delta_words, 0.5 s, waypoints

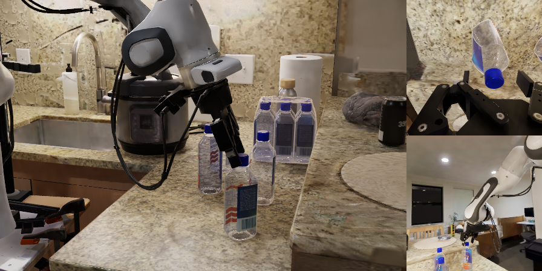R 72 323 955, 37 93 -6, 16 0 99, 75. Camera 377, 0 28 96, 100 0 0

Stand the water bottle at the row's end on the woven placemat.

R right 6 down 2 away 2 tipaway 0 close 68
